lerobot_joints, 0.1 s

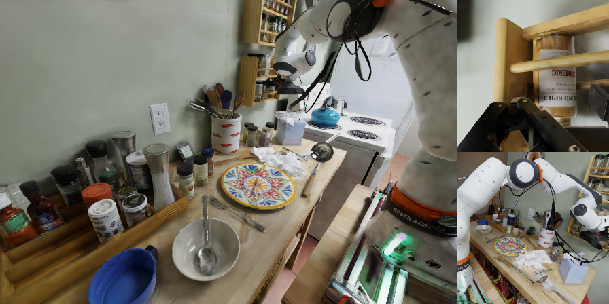R joints -12 36 -17 -83 114 177 -104, 736 -436 272, 78 -42 -46, 47 88 0, 62. Camera 88 566 408, 63 -63 -46, -69 -72 4
{"j1.pos": -12.0, "j2.pos": 35.8, "j3.pos": -16.6, "j4.pos": -82.9, "j5.pos": 113.9, "j6.pos": 177.4, "j7.pos": -104.0, "grip.pos": 70}

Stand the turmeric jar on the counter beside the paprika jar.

{"j1.pos": -12.4, "j2.pos": 37.3, "j3.pos": -16.1, "j4.pos": -81.1, "j5.pos": 112.0, "j6.pos": 178.0, "j7.pos": -102.0, "grip.pos": 70}
